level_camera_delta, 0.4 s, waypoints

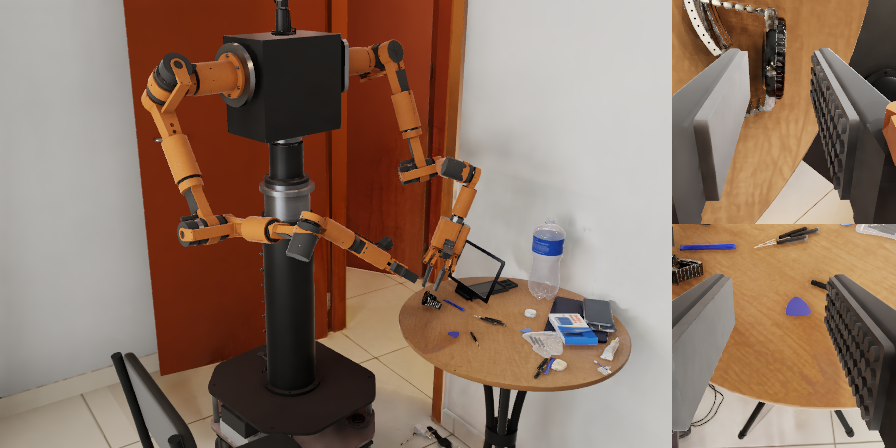R 173 700 1564, 70 59 42, 51 0 -86, 37. L 267 833 1796, -34 94 -10, -94 -33 5, 26. Base. Camera 898, 0 34 94, 100 0 0

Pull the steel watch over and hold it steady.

R500500500500500500501 L494519499500500500502 B500500500
